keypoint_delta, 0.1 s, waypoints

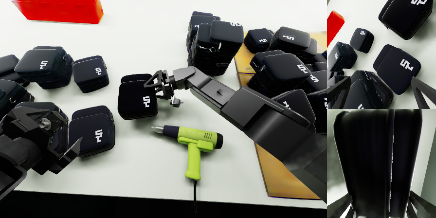R -55 467 351, -95 25 -18, -25 -97 -6, 66. L -246 329 135, 4 64 77, 67 55 -50, 95. Base. Camera 547, 0 87 50, 100 0 0

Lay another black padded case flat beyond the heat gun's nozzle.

R500500501494477499506524501 L499501499502502501497494504 B500500500
